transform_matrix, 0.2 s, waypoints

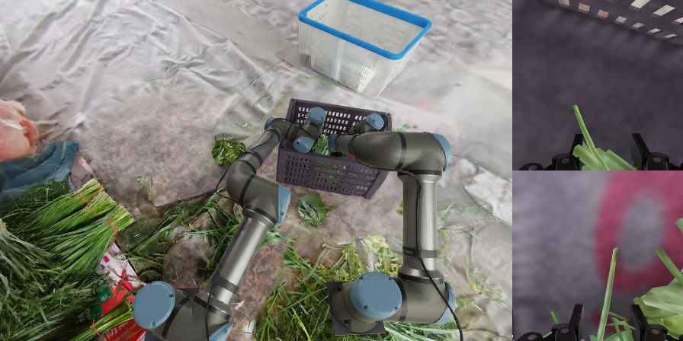R 763 -392 44, 15 42 -90, -99 0 -17, 44. L 758 -261 64, 16 1 -99, 99 0 16, 44. Camera -144 24 1237, 56 -1 -83, -4 -100 -1
right matrix: 0.068 -0.986 0.151 0.763 -0.910 0.001 0.415 -0.392 -0.410 -0.165 -0.897 0.044; gripper: 0.044
left matrix: 0.003 0.987 0.159 0.758 1.000 -0.004 0.007 -0.261 0.008 0.159 -0.987 0.064; gripper: 0.044

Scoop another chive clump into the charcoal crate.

right matrix: 0.071 -0.986 0.151 0.764 -0.908 -0.001 0.420 -0.402 -0.414 -0.167 -0.895 0.044
left matrix: 0.003 0.987 0.160 0.756 1.000 -0.003 -0.002 -0.258 -0.001 0.160 -0.987 0.070
